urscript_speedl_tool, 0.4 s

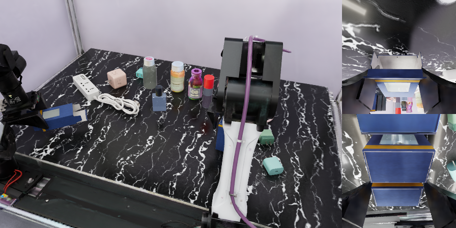R 175 565 639, 9 98 17, 91 -1 -42, 86. L -407 594 711, 14 99 5, -26 -1 97, 62. Camera 651, 0 63 78, 100 0 0

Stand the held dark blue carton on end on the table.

speedl(in_tool([-0.005, 0.003, -0.033, -0.01, -0.06, 0.01]), a=5) # right
rq_move(0) # right
speedl(in_tool([-0.104, -0.017, -0.008, -0.08, -0.19, 0.47]), a=5) # left
rq_move(86) # left
